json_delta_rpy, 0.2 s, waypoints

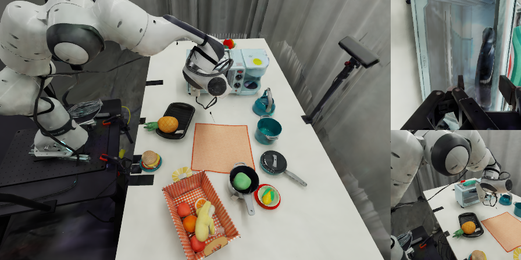R 709 175 186, 19 85 -49, 12 47 87, 52. Camera 463 -626 793, 12 60 -79, 98 -20 -1

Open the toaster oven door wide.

{"arm": {"position": {"x": -1.1, "y": 1.3, "z": 1.8}, "rotation": {"roll": 0.2, "pitch": -0.1, "yaw": 0.7}}}
